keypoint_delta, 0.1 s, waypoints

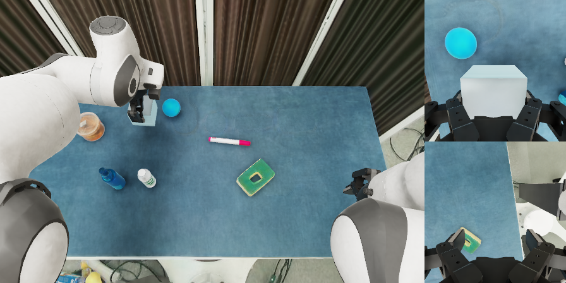R 268 578 76, -2 100 0, -19 -1 -98, 85. L -225 743 414, -3 100 -3, -5 -3 -100, 65. Camera 877, -1 93 38, 100 2 0

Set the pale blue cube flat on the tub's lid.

L474495489508504546506498466
